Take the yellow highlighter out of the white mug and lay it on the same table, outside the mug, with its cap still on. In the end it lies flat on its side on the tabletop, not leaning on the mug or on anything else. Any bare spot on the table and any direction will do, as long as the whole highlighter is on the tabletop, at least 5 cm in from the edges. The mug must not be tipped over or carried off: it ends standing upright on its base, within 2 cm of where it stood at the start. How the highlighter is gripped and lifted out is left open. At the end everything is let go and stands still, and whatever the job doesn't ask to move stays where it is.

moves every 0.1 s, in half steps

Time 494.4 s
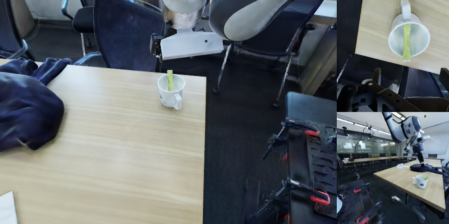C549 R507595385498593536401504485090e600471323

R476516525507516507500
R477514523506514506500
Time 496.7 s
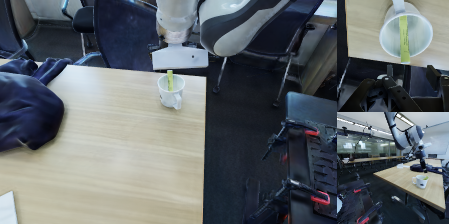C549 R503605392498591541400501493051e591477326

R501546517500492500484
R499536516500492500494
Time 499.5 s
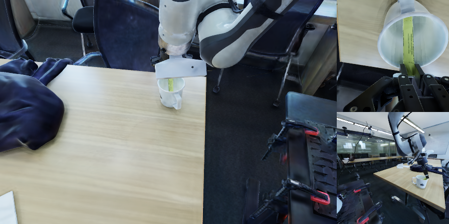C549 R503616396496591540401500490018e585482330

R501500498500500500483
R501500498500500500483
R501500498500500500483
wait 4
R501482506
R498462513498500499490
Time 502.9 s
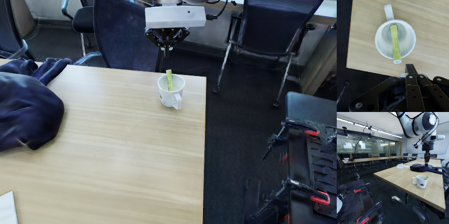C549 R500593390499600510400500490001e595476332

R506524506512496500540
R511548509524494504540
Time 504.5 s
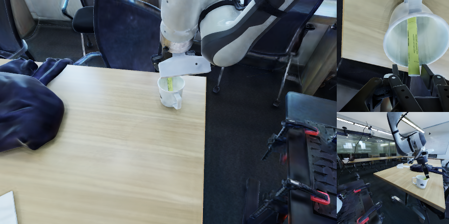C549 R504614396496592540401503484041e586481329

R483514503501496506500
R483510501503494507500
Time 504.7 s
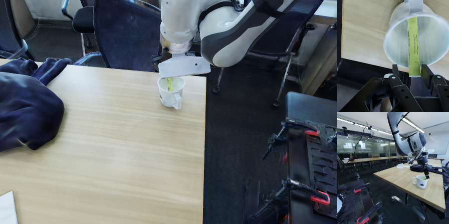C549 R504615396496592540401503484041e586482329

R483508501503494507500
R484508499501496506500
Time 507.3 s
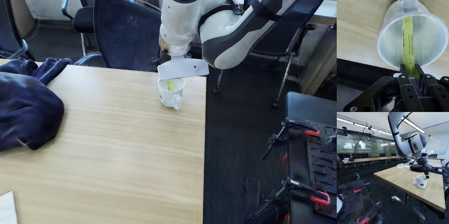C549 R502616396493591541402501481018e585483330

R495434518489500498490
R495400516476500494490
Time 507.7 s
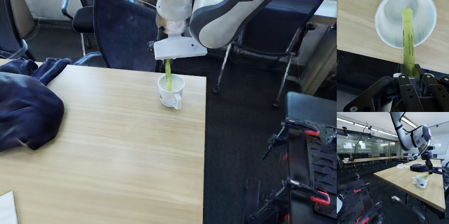C549 R500607400494594534401499483018e590480332

R488388430449494486490
R489436397449494486490
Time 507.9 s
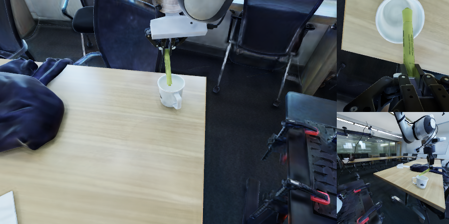C549 R499597399496597524401500484018e594477332

R490476381448494488490
R492502396457494489490
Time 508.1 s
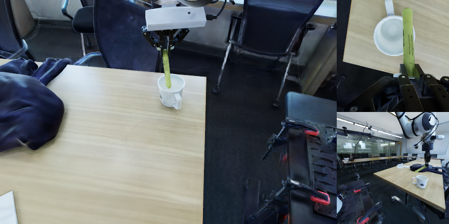C549 R498593389499599511401501484018e595476332

R495520401458494491490
R493530405456494490490
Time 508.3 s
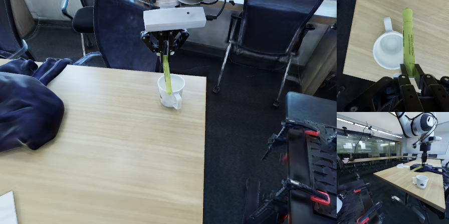C549 R499595382501600502401501484018e595476332

R493530416459494493490
R488536416457494493490
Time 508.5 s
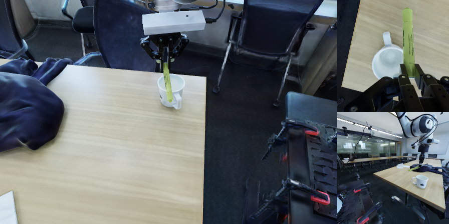C549 R499597378502600496401502483018e594477333

R487540410455494492490
R487536417457494493490
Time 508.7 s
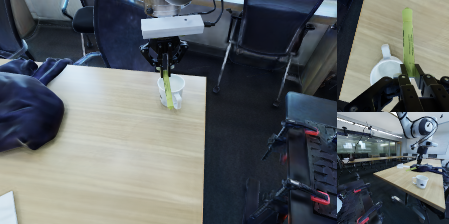C549 R499601371505599486401502483018e592479334

R485540414457494493490
R484544411456496495490
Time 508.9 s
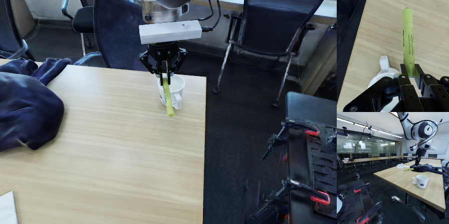C549 R499604366507597478402503483018e590481336

R485542414457496496490
R484546411457496496490
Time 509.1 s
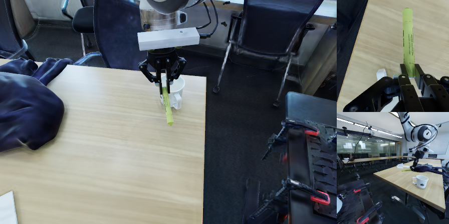C549 R498608361508595470402503483018e588484338

R486550409457494496490
R485546414459494497490
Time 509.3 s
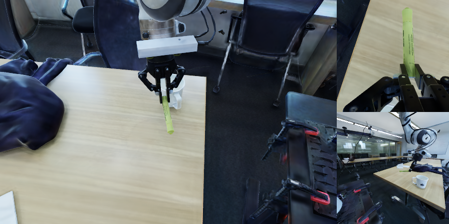C549 R498612355510592463402503482018e586486339

R485552414468496498490
R484554415474496500490
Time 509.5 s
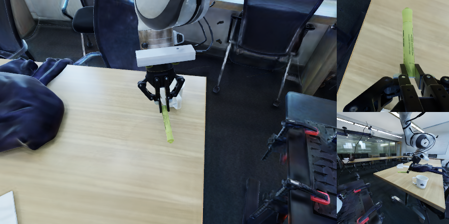C549 R498617350511590457402504482018e584489341

R484552418480496501490
R481556423483496503490
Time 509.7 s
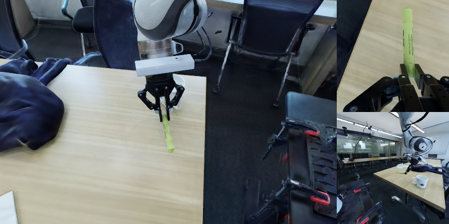C549 R498621346512588454402504481018e582492342

R481558430488498504490
R484556437492498504490
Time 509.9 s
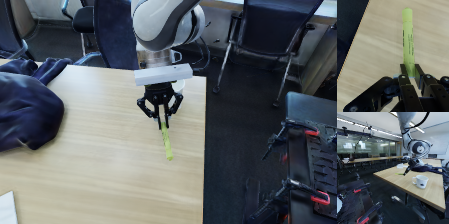C549 R498626342512588453402504481018e580494342

R487550444492498504490
R490542453492498504490
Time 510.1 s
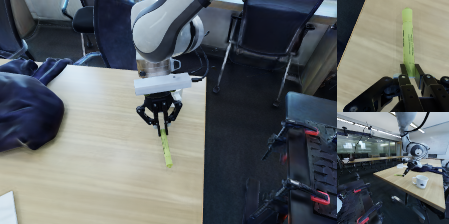C549 R497630339513588453402504481018e578496342

R490532460492498504490
R490526467492500504490
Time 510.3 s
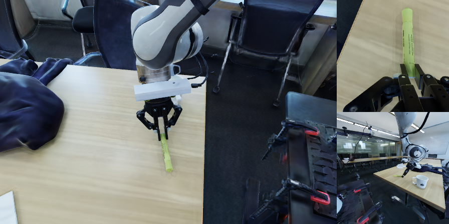C549 R497633338513587453402504481018e577497342

R491522470492498504490
R493518471492498504490
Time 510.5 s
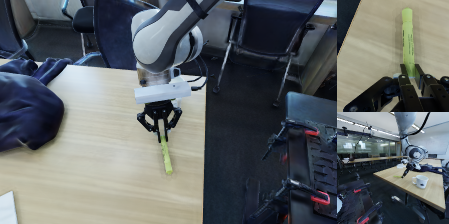C549 R497635337512587453402504481018e577498342

R490516472494498506490
R490516472494498506490
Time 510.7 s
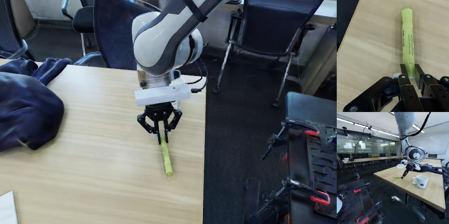C549 R497636337512587453402504481018e576499342

R490516475495498504490
R492512476493498503490
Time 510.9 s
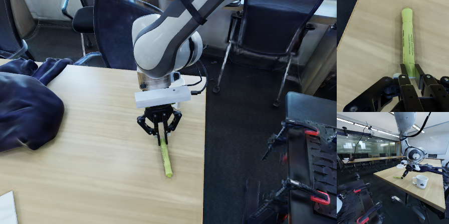C549 R497637337512587453402504481018e576499342

R492506476493498503490
R493504478493498503490
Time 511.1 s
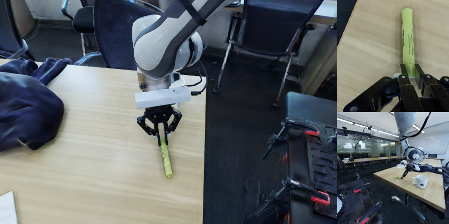C549 R497637337512587453402504481018e576499342

R493504478493498503490
R493504478493498503490
R493504478493498503490
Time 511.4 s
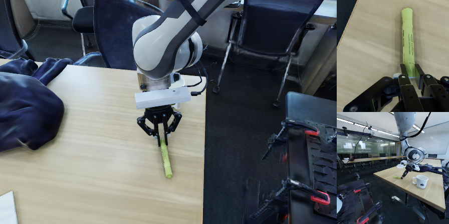C549 R497637336512587452402503481018e576500342

R492504483495498504490
R493502488
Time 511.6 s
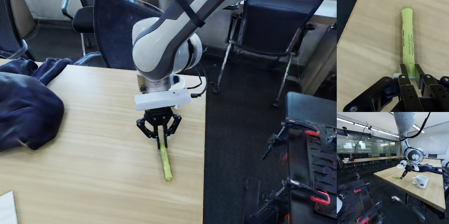C549 R497638334512586451402502480018e575500342

R495500497
R496500502
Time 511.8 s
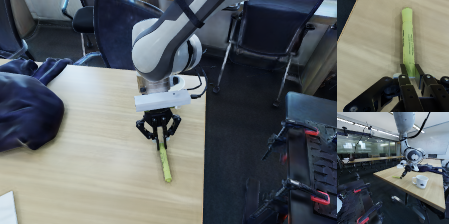C549 R496638333511586450402501480018e575500342

R498500506
R498500506
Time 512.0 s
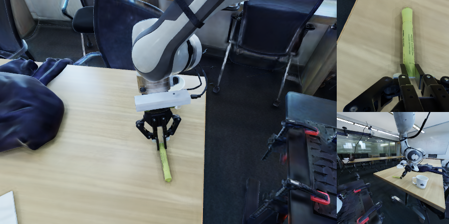C549 R496638333511586450402501480018e575500342

R499500504
hold
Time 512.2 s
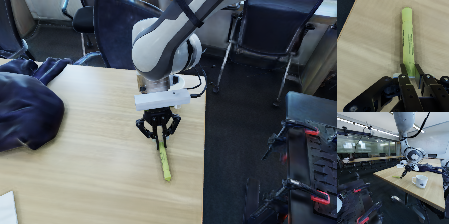C549 R496638334511586451402501480018e575500342

hold
hold
hold
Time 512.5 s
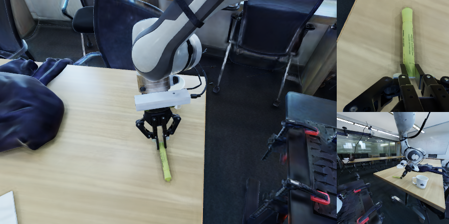C549 R496638334511586451402501480018e575500342

R500498500500500500540
R500496500500500500540
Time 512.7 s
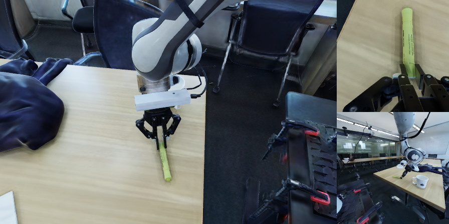C549 R496638334511586451402501480024e575500342

R500496500500500500540
R500494500500500500540
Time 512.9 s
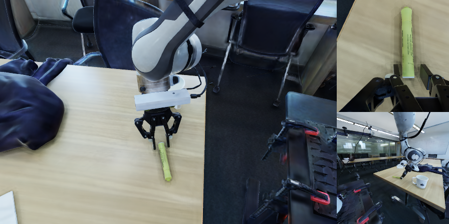C549 R496638334511586451402501480043e575500342

R501474503500500500540
R501456506498500499540
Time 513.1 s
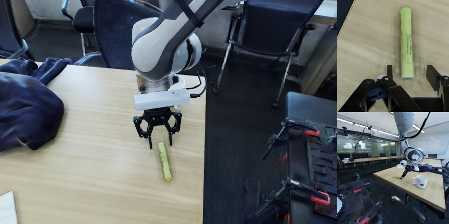C549 R495637334510587451402501480061e575500342

R501418513499500497533
R505382515499500497524
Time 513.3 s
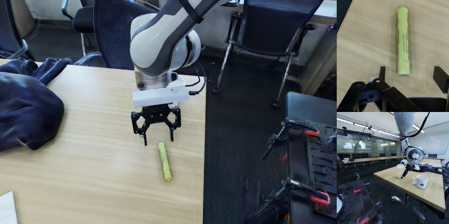C549 R494634335510587451402500480080e576498341

R510356518498500496515
R513344516499502494505
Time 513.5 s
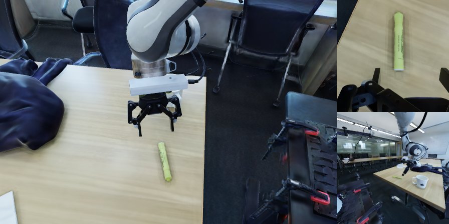C549 R493625337509587452402499479090e578494340

R519382510497502493500
R524426504497502493500
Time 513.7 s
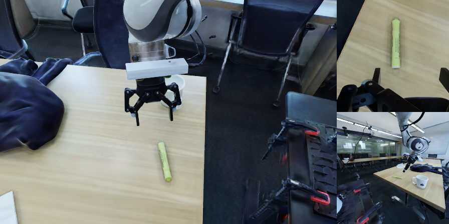C549 R492616339509587452402498479089e581490338

R526464498497504493500
R528488494496504492500
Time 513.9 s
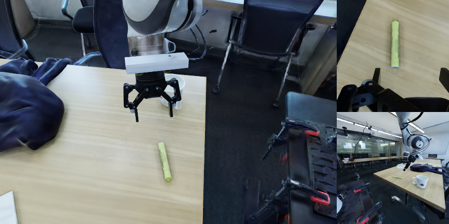C549 R492614339509587452402498479089e582489338

R529492493497504491500
R526490493496504492500
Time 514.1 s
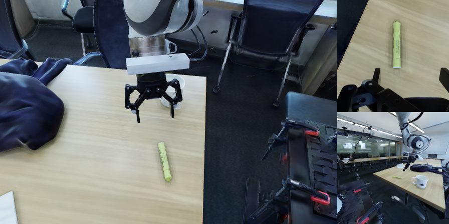C549 R493615338510587452402499479089e582489338

R520488494497504493500
R514488497
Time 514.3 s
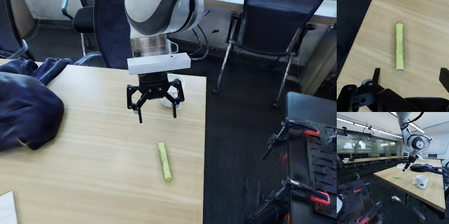C549 R495615339511586451402501480089e582489338

R508488496
R503490495
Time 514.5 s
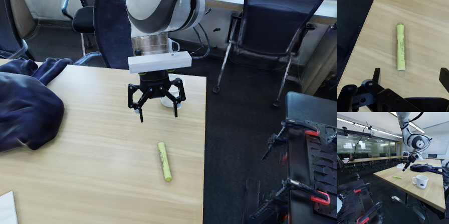C549 R495614338511586451402501481089e583489338

R502494497
hold
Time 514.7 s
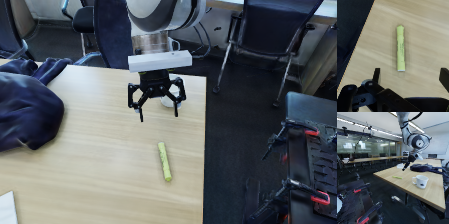C549 R495613338511586450402502481089e583488338

hold
R499504502
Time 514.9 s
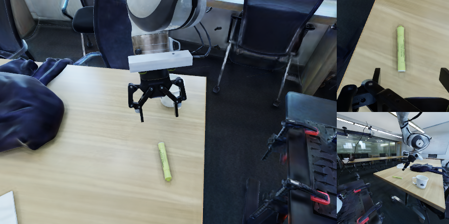C549 R496613338511586450402502481089e583488338

R498504503
R498504503
R496504502
R496504502
R497504501
R497504501
R497504501
R497504501
R497504501
R497504501
R497504501
R496504502
R496504502
R496502502
R496502502
R496502502
R496502502
R496500502
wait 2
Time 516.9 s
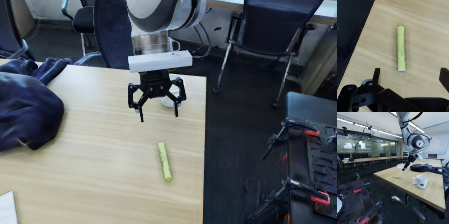C549 R495613338511586451402502481089e583488338

hold
hold
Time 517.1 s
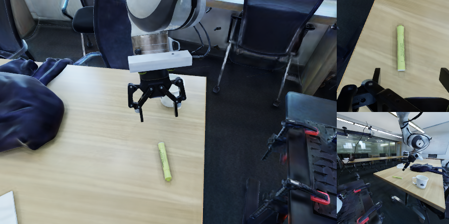C549 R495613338511586451402502481089e583488338

done
